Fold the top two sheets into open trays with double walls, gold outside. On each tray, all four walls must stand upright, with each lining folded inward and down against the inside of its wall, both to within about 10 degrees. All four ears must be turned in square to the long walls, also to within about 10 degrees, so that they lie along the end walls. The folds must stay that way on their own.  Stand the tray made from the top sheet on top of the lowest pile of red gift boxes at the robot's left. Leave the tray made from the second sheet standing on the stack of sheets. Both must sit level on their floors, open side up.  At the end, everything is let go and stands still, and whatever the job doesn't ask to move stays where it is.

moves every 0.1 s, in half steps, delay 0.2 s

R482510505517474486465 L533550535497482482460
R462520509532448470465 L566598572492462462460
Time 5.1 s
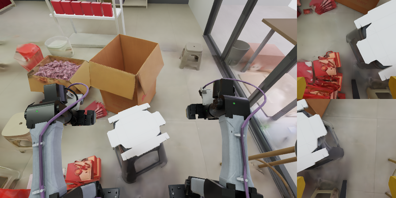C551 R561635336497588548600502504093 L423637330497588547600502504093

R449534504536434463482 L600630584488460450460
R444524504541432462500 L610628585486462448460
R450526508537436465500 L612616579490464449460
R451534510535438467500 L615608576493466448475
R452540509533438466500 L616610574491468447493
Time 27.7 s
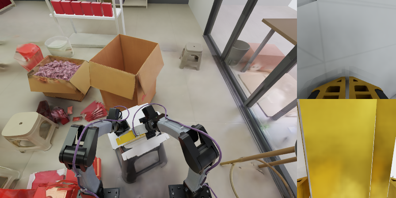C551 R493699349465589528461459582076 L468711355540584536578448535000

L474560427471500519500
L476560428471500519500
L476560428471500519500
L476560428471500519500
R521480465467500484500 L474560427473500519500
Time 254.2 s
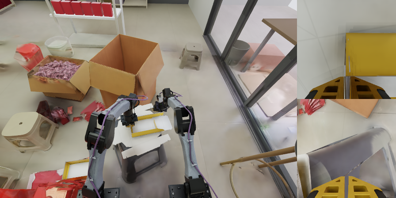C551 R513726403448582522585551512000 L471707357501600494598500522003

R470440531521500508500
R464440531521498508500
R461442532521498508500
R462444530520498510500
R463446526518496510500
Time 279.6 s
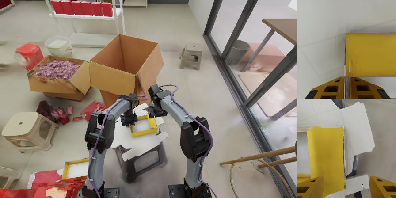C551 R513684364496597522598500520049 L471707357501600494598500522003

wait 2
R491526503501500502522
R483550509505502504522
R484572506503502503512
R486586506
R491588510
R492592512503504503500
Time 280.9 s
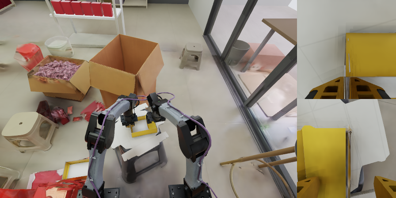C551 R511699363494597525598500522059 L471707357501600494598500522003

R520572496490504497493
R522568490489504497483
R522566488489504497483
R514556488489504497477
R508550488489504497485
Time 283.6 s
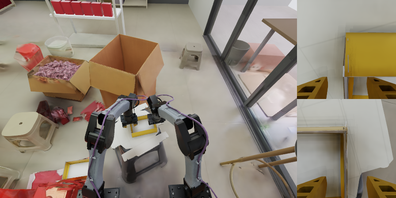C551 R512703364496597525598498522043 L471707357501600494597500523042

R502418492495504503500 L498396501
R517390493495504503500 L482366497
R534370491 L465352485
R561372491 L437362467
R588380491 L412372459
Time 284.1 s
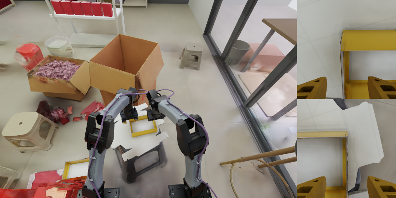C551 R512690367496597524598498521043 L472691360502600496598499522043

R572420484 L426412461495502503500
R540456477494496500500 L455448470495502503500
R510480472494494500500 L485474479495506503500
R497484476495492503500 L498484487498506501500
R497482482499494504500 L500486494
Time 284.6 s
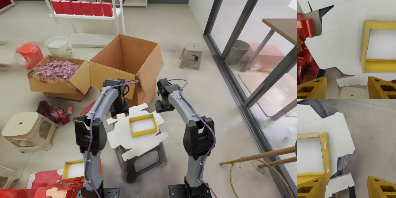C551 R524677368498597523598498518043 L460677356501600493597500524043

R496480486 L499488496
R497480491 L501490498
R498482493 L500490500
R497490495 L502492501
L502494501
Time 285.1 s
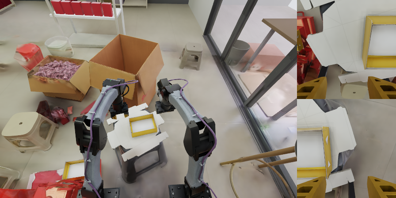C551 R524675366496597522598499520043 L460676355501600492597501522043

R500504500 L500494500
R500504500 L500494500
R500504500 L500494500
R500504500 L500496500
R500504500
R500504500
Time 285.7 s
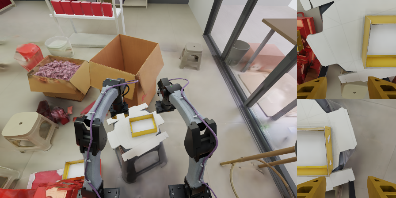C551 R523674366495597522598500521043 L460675355501600493598500522043

R500504500
R500504500
R500504500
R500504500
R500504500
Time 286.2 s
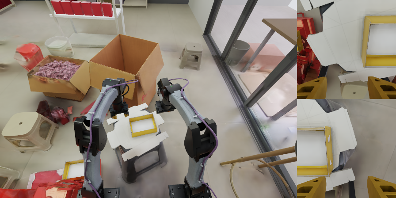C551 R523674366495597522598500521043 L460675355501600493598500522043

R502504501
R502504501
R502504501
R500504500
R500504500
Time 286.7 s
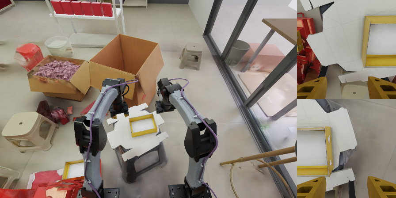C551 R523674366495597522598500521043 L460675355501600493598500522043

hold
hold
hold
hold
hold
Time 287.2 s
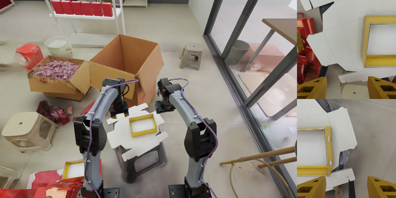C551 R523674366495597522598500521043 L460675355501600493598500522043

done
